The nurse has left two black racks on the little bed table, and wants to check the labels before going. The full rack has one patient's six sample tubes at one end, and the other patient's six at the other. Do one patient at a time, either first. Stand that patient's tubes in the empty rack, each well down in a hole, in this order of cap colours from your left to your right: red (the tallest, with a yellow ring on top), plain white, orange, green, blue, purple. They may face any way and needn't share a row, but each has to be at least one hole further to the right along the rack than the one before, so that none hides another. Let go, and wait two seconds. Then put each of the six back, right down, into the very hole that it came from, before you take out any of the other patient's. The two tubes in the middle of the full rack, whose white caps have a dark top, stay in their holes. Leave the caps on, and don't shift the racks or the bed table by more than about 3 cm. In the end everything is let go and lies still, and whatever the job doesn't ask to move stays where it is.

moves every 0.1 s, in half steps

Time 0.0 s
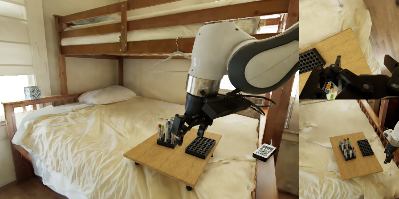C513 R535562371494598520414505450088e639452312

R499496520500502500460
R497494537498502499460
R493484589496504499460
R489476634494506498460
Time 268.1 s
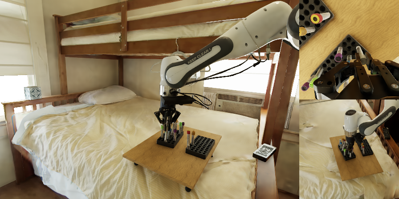C513 R525581439500600499404499473016e610473366

R503514497
R504508498
R504506498
R504506498
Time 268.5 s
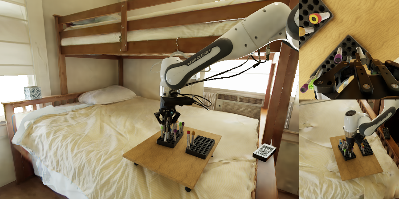C513 R525582439500600499404499473016e610473366

R504506498
R504504498
R504502498
hold
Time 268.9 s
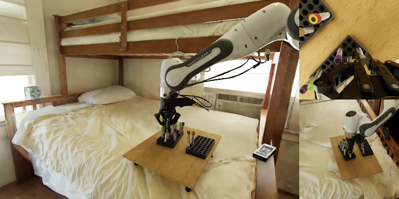C513 R525582439500600500404500473016e610473366

hold
R503496500
R503496500
R501496498
R503496500
R503496500
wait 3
R501500498500500500518
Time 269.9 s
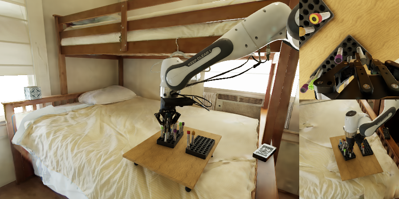C513 R525582439500600500404500473016e610473366

R503500497500500500518
R501500498500500500518
R501500498500500500510
R500484497
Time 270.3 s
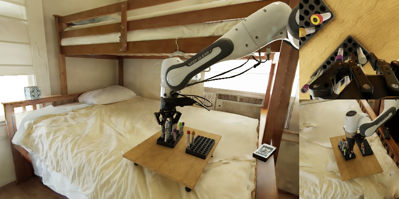C513 R526582439500600500404500473034e611473365

R500470497
R505436497
R511406493
R534400487497504497500
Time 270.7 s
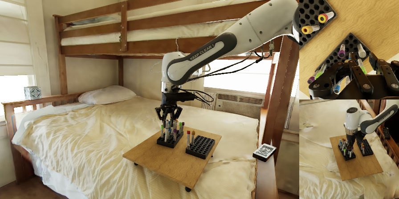C513 R527576440500600502404500473034e612471363

R552406481496506499500
R582448475494510500500
R608490468493512502500
R620524463492514501500
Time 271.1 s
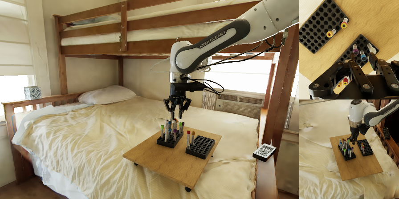C513 R537565439501600502403502477034e618464357

R619540464495514503500
R598538468497512503500
R580532471499510504500
R552518476499506504500
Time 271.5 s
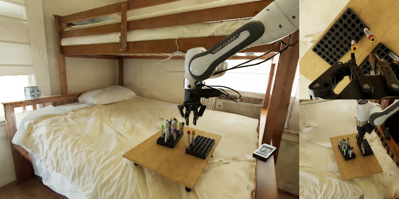C513 R555572436503600500401503484034e624459351

R532510480499504507500
R513502488499502507500
R501498493499500507500
R493496496
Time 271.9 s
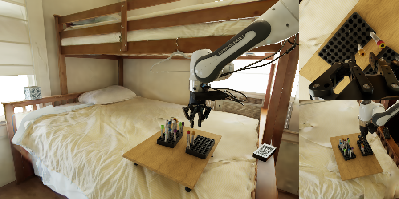C513 R560573434502600501401502485034e626458348

R488494498
R487496500
R489496501
R492496501
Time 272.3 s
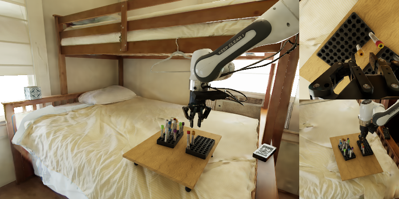C513 R559573434501600500401501485034e626458347

R493498502
R496498502
hold
hold
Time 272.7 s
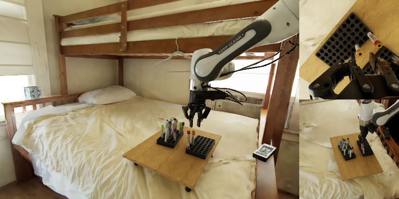C513 R558572433499600500401500485034e626458347

hold
R497512503
R495524506
R496546505
R496566505
R499566502
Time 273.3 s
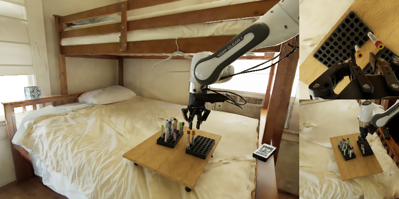C513 R558575434499600500401499485034e626458349

R503558500
R503538500
R502522501
R500512503
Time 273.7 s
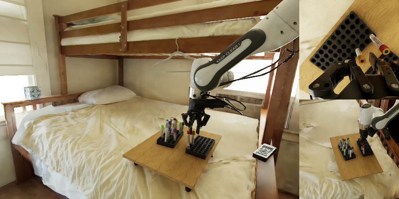C513 R558581433498600499401498486034e625460351

R500508503
R500508503
R500508503
R500508503
R499508502
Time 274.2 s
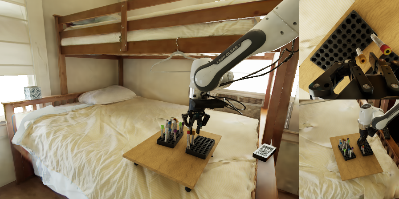C513 R558582434499600500401499485034e625460352

R499506502
R497504500
hold
hold
